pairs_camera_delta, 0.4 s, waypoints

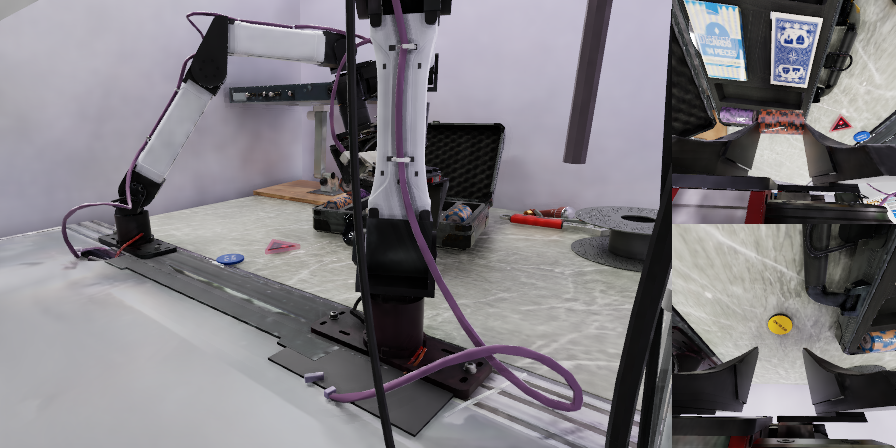R 136 0 729, -5 95 29, 63 -20 75, 70. L 42 -106 944, 28 95 14, -38 24 -89, 66. Camera 264, -1 -97 -26

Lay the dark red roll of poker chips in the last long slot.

R: position x=+0 y=+0 z=+0 grip=-1 | L: position x=+15 y=+0 z=-4 rotation rx=-1.5 ry=+5.0 rz=-0.5 grip=-12
